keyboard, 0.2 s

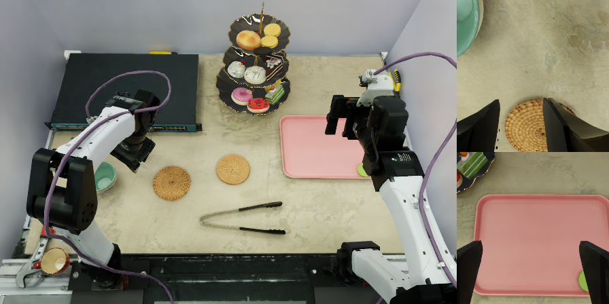R 306 714 483, 0 44 90, 100 0 0, 87. L -246 877 433, -37 92 9, 47 11 88, 37. Camera 954, 1 88 47, 100 -1 0

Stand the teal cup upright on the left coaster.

L> a12 r5 s3 k3 e7 l1 x1
